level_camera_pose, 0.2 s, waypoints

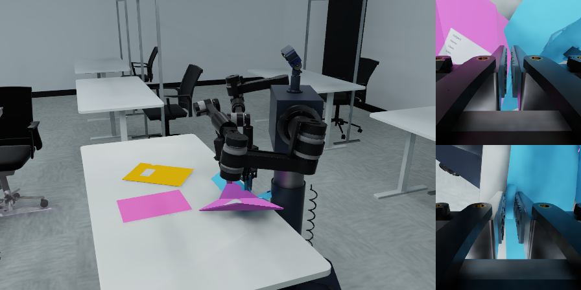R 146 824 1663, 3 100 5, -84 6 -54, 10. L 52 731 1550, 17 99 0, 39 -7 92, 4. Base. Head 0 36. Camera 860, 0 34 94, 100 0 0
R536706666503600505416506446010 L513683637517599500539493592004 B500500500 E500500

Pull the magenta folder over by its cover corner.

R536707660501600503416503445007 L513682637517599500538493592002
